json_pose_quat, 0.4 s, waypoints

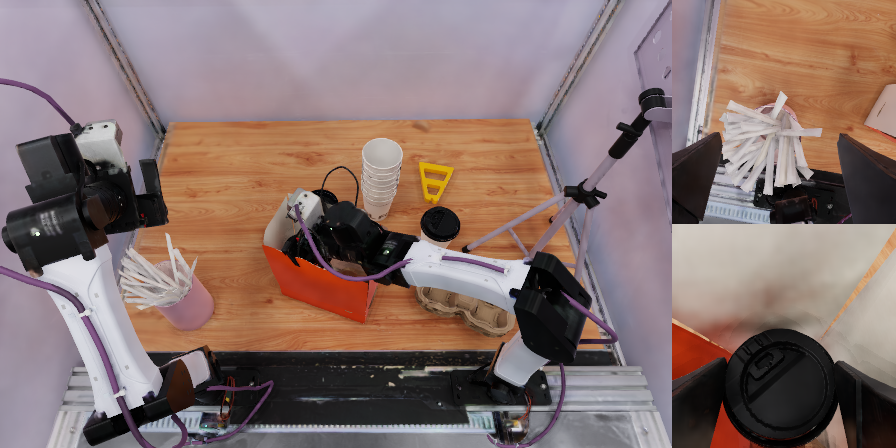R 251 113 179, 43 79 -44, 88 -47 1, 77. L 212 365 370, 71 12 -69, 16 -99 -1, 85. Camera -166 22 945, 52 2 -85, 0 -100 -2
{"right": {"position": [0.251, 0.113, 0.179], "rotation": [0.268, -0.726, -0.438, -0.457], "gripper": 0.077}, "left": {"position": [0.212, 0.365, 0.370], "rotation": [0.036, -0.917, -0.074, -0.390], "gripper": 0.085}}

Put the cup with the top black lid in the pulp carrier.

{"right": {"position": [0.252, 0.114, 0.184], "rotation": [0.273, -0.724, -0.431, -0.464], "gripper": 0.075}, "left": {"position": [0.212, 0.365, 0.371], "rotation": [0.036, -0.917, -0.074, -0.391], "gripper": 0.086}}
